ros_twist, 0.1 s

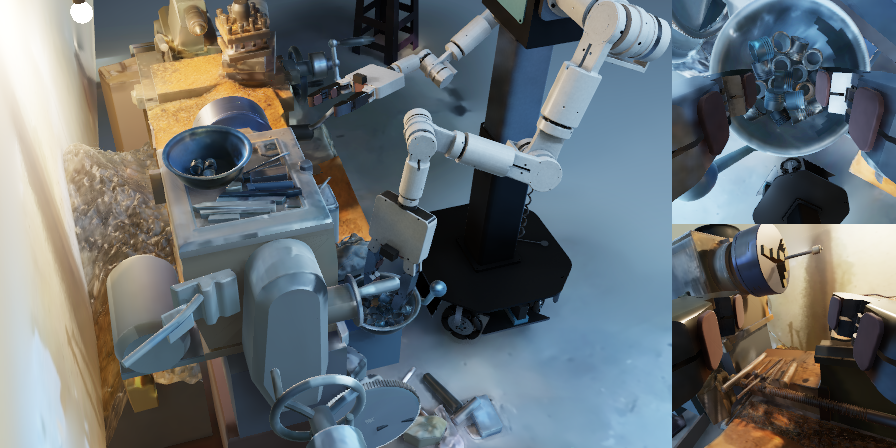R 553 -168 886, 90 43 3, 43 -88 -21, 101. L 594 506 749, 17 6 -98, 51 -86 3, 76. Base. Head 0 35. Camera 1125 1798 2258, -22 -71 -67, -96 30 0

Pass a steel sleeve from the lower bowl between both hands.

right_twist: {linear: {x: 0.000, y: 0.000, z: 0.000}, angular: {x: 0.00, y: 0.00, z: 0.00}}
right_gripper: {position: 0.101}
left_twist: {linear: {x: 0.000, y: 0.000, z: 0.000}, angular: {x: 0.00, y: 0.00, z: 0.00}}
left_gripper: {position: 0.077}
cmd_vel: {linear: {x: 0.000, y: 0.000}, angular: {z: 0.00}}
head: {pan: 0.00, tilt: 0.00}
